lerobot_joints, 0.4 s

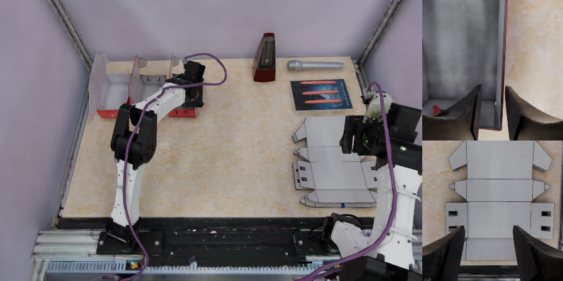R joints -20 52 60 -53 -14 -14, 238 -356 230, 71 0 -71, 0 -100 0, 57. L joints -23 129 102 -29 -14 -18, 511 124 51, 58 1 -81, -1 -100 -2, 27. Camera -165 19 969, 49 3 -87, 0 -100 -4
{"right_j1.pos": -19.8, "right_j2.pos": 51.7, "right_j3.pos": 59.6, "right_j4.pos": -53.3, "right_j5.pos": -13.9, "right_j6.pos": -14.1, "right_grip.pos": 63, "left_j1.pos": -22.8, "left_j2.pos": 129.0, "left_j3.pos": 102.3, "left_j4.pos": -29.1, "left_j5.pos": -13.7, "left_j6.pos": -17.5, "left_grip.pos": 30}

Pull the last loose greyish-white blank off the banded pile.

{"right_j1.pos": -19.8, "right_j2.pos": 51.7, "right_j3.pos": 59.6, "right_j4.pos": -53.3, "right_j5.pos": -13.9, "right_j6.pos": -14.1, "right_grip.pos": 64, "left_j1.pos": -28.5, "left_j2.pos": 117.1, "left_j3.pos": 99.4, "left_j4.pos": -35.1, "left_j5.pos": -17.1, "left_j6.pos": -22.3, "left_grip.pos": 30}
